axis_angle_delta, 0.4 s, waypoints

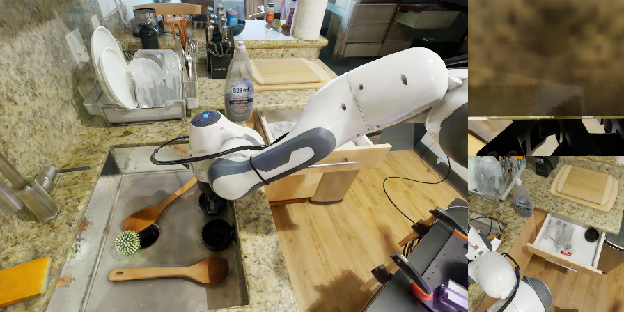R 640 408 -123, 0 0 -100, -87 49 1, 30. Camera 263 614 504, 58 -44 -68, -59 -80 2

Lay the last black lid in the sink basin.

position: -0.1 -0.8 14.7; rotation: 0.29 -0.51 -0.81 4.6; gripper: 3.1
